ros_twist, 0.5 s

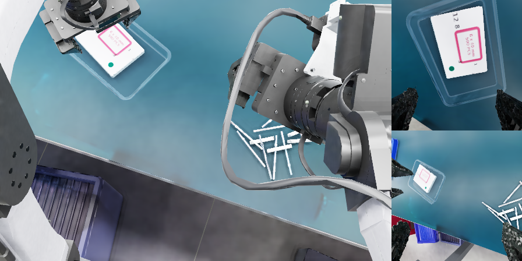R 317 -9 214, 39 49 -78, 8 -86 -50, 94. L 368 259 101, 5 1 -100, 76 -65 3, 82. Camera 97 7 699, 27 10 -96, 33 -94 0

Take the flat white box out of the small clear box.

right_twist: {linear: {x: -0.002, y: 0.132, z: -0.111}, angular: {x: 0.19, y: 0.18, z: 0.15}}
right_gripper: {position: 0.094}
left_twist: {linear: {x: 0.030, y: 0.017, z: -0.061}, angular: {x: -0.04, y: 0.10, z: 0.14}}
left_gripper: {position: 0.082}
